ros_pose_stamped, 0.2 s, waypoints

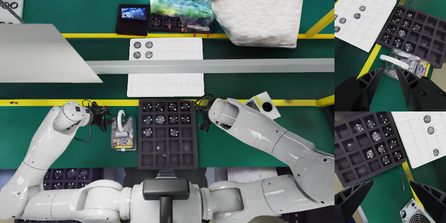R 337 -189 227, 17 11 -98, 92 -37 11, 89. L 335 272 203, 16 -36 -92, -91 -42 1, 40. Camera 154 -1 1113, 23 0 -97, 0 -100 0
right_pose: {position: {x: 0.3369, y: -0.1888, z: 0.2273}, orientation: {x: -0.821, y: -0.562, z: -0.102, w: 0.000}}
right_gripper: {position: 0.0888}
left_pose: {position: {x: 0.3354, y: 0.2724, z: 0.2033}, orientation: {x: 0.826, y: -0.525, z: 0.170, w: 0.112}}
left_gripper: {position: 0.0404}

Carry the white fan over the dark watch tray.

right_pose: {position: {x: 0.3401, y: -0.2016, z: 0.2290}, orientation: {x: -0.835, y: -0.539, z: -0.106, w: -0.004}}
right_gripper: {position: 0.0893}
left_pose: {position: {x: 0.3327, y: 0.2684, z: 0.2068}, orientation: {x: 0.820, y: -0.549, z: 0.136, w: 0.093}}
left_gripper: {position: 0.0394}
